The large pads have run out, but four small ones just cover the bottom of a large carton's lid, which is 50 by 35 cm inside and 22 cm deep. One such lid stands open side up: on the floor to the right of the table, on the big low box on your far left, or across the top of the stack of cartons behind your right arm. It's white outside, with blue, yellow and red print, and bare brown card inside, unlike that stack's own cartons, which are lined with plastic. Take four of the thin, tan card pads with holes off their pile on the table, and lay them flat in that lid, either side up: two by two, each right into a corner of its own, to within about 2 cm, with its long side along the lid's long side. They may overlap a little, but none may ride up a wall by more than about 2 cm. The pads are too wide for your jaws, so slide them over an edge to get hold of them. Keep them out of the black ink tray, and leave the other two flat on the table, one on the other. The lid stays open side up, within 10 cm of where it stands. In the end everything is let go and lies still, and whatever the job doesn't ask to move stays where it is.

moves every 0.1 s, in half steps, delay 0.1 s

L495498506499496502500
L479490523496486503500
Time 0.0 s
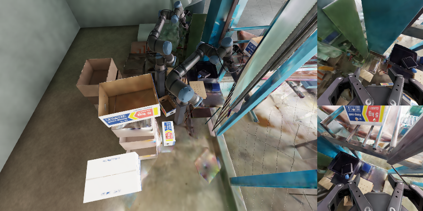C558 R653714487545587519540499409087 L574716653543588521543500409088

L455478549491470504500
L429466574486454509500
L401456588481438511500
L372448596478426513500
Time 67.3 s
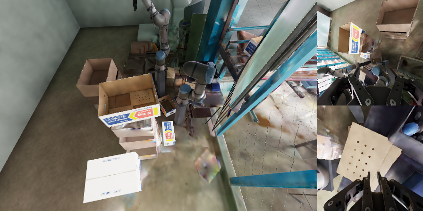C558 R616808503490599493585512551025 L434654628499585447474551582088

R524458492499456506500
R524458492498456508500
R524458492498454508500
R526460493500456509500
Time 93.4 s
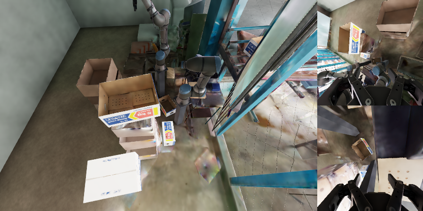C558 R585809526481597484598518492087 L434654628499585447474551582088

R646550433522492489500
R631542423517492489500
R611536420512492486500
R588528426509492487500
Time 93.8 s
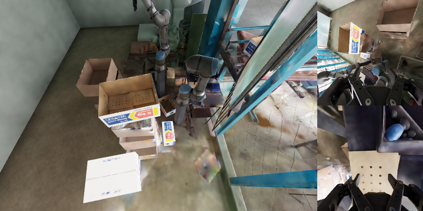C558 R611818514489599497599511499087 L434654628499585447474551582088

R563520438505494489500
R537512458503498495500
R515506480
R503502495
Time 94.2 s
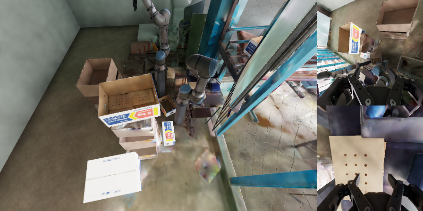C558 R622821504495600500600505503087 L434654628499585447474551582088

hold
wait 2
R496512500
R492524498
R492522498500502500500
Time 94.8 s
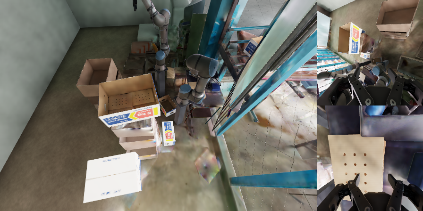C558 R622822504495600500600505503087 L434654628499585447474551582088

R496514498
R500510500
R496510500
R494504499
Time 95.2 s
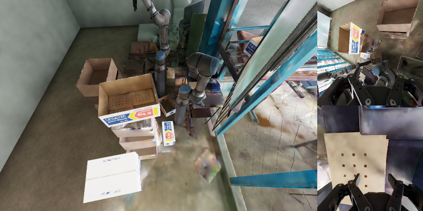C558 R621825503495600500600505502087 L434654628499585447474551582088

R484500501
R479498501
R472500502
R474500502
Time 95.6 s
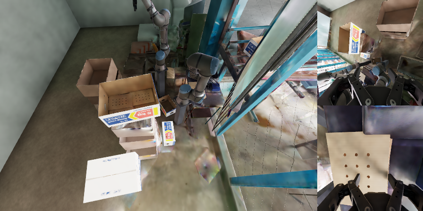C558 R619825503495600500600505502087 L434654628499585447474551582088

R471500503500498500500
R473498504
R474498502500496500500
R474500502
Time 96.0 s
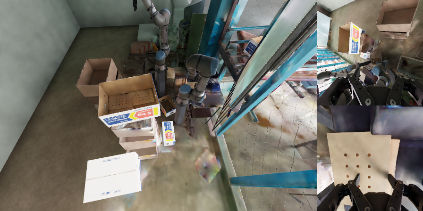C558 R614825504495600500600505503087 L434654628499585447474551582088

R472500502
R472500502
R481498502
R491500500
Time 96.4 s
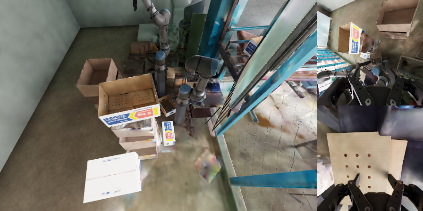C558 R610825504495600500600505504087 L434654628499585447474551582088

R500488500
R500476500
R461450505487500495460
R423436510472504493460
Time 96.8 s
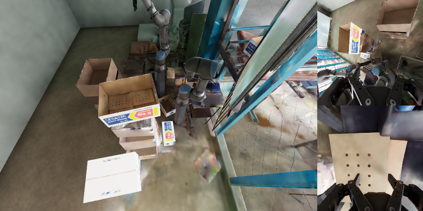C558 R608823504495600498600505504086 L434654628499585447474551582088

R395424516464504482460
R398424515466506478460
R396424514471502469472
R400424512475502465481
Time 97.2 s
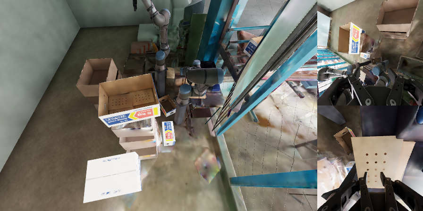C558 R590810506506597477600495501037 L434654628499585447474551582088

R402428511483500460500
R406430512485500459500
R409434512492498458500
R411434511496496455500
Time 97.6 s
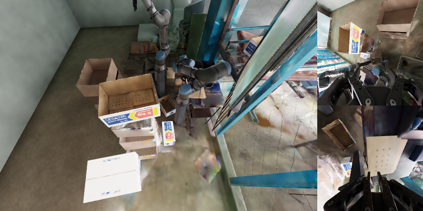C558 R573797508529589466595470503026 L434654628499585447474551582088

R445458506501496471500
R476482503499498488500
hold
hold
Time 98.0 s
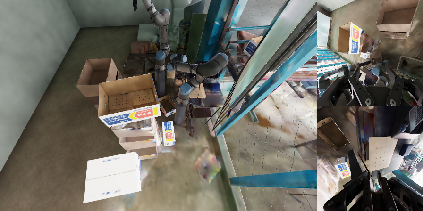C558 R564790509544583466589455505026 L434654628499585447474551582088

hold
hold
R502514505502498492500
R509552518508492471500
R525596531518484444500
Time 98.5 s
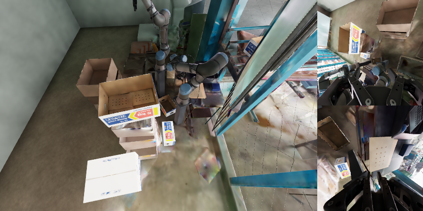C558 R564792510546582467588453505026 L434654628499585447474551582088

R538618540528474427500
R547608544536468429500
R543580542539466441500
R531546532531474462500
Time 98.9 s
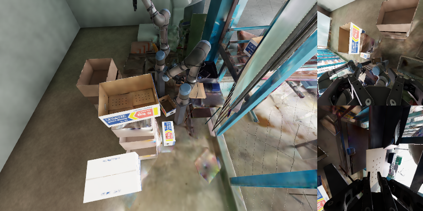C558 R570811517580560491560420505026 L434654628499585447474551582088

R514520516515486483500
R504504505505496496500
hold
hold
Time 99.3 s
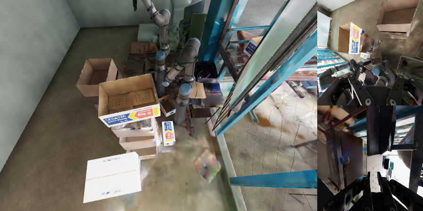C558 R573815520586550504550414502026 L434654628499585447474551582088

hold
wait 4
R500512500
R503524499
R503532499
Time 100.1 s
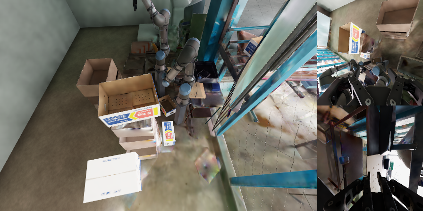C558 R573816520587550504550413502026 L434654628499585447474551582088

R504532500
R513526502
R522520500
R527516500
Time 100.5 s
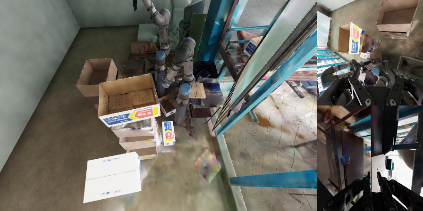C558 R575821520587550504550413502026 L434654628499585447474551582088

R527516500
R529516501
R529514501
R518498500
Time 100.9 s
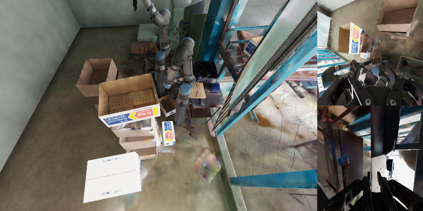C558 R580824520587550504550413502026 L434654628499585447474551582088

R507482499
R502466501499500493500
R502464501499500484500
R501464503499500479488
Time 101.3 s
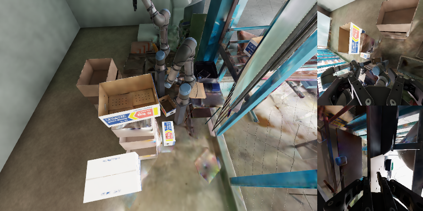C558 R582820520588548504548412502026 L434654628499585447474551582088

R500466500501500480488
R502470501502500483475
R503472499502500483485
R504476500500500487487
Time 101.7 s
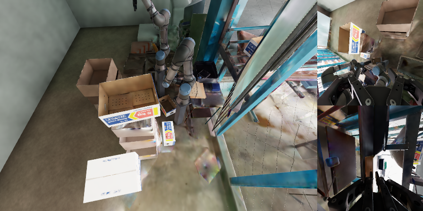C558 R582814520593536504536407501010 L434654628499585447474551582088

R504478502500500491493
R505484503501500494495
R504488502500500496495
R497480501501500480495
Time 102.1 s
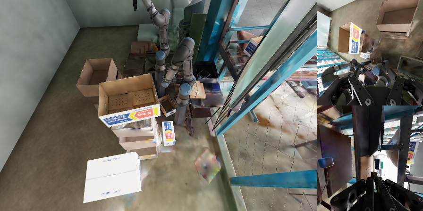C558 R583810520595530504530405501005 L434654628499585447474551582088

R491470500501500467495
R480458517491508482495
R476454530482516509495
R481468528484514519495
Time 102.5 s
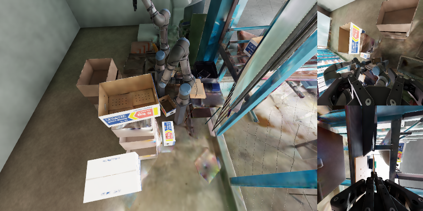C558 R581805522598519501519402503005 L434654628499585447474551582088

R492486512494506508495
hold
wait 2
R494500504
R473498509497500505495
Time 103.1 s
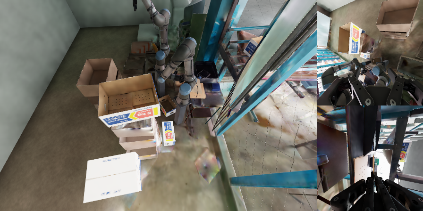C558 R579802524597525496525403507005 L434654628499585447474551582088

R443496518496500512495
R409490528493500519495
R382480536492500525495
R356466539489500530495
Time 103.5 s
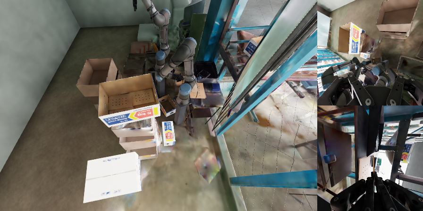C558 R568801528595532495533406510005 L434654628499585447474551582088

R338450540486498536495
R321430538483496541495
R309408535483492547495
R302384527481488551495
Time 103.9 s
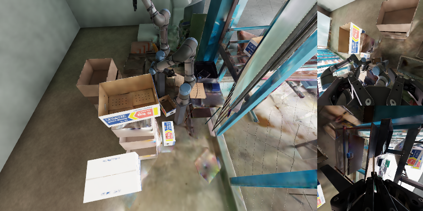C558 R542793534587549492550415517005 L434654628499585447474551582088

R303362516480484553495
R311338504479482554495
R325318491480478557495
R343302478482474558495
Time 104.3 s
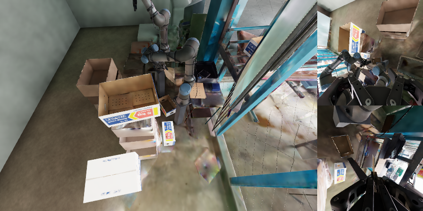C558 R502764538563577491575443534005 L434654628499585447474551582088

R364290464482470556495
R385282452484468557495
R410284443485466555495
R435288438488466554495
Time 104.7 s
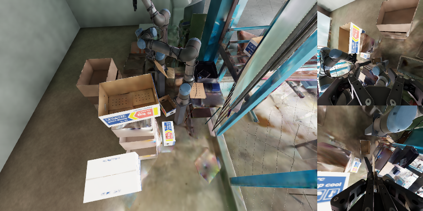C558 R478726531534594490581476553005 L434654628499585447474551582088

R458300433491466549495
R478314433492468546495
R493336436493470539495
R505362442495474536495
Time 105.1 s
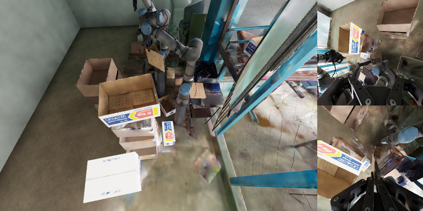C558 R470690519506599489571504570005 L434654628499585447474551582088

R509390451497478528495
R510418463498484521495
R507450477498490513495
R503478490499496506495
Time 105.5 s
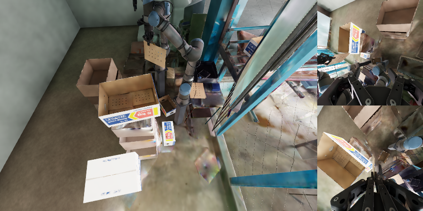C558 R472671511491599486560517578005 L434654628499585447474551582088

R502494496
hold
hold
hold
